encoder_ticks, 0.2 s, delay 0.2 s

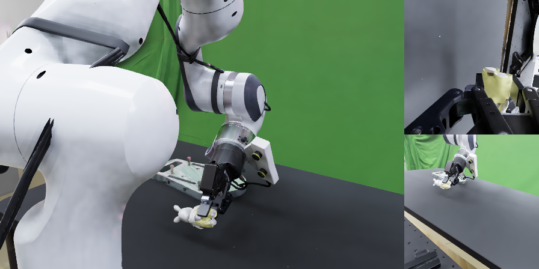R joints 19 42 -2 -101 3 89 -88, 376 120 67, -79 -24 -56, -56 -10 82, 35. Camera -213 -379 488, 72 62 -30, 65 -76 0
2267,2530,2022,894,2078,3057,1051,35

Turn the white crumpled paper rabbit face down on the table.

2265,2634,2037,1005,2061,2998,1004,0
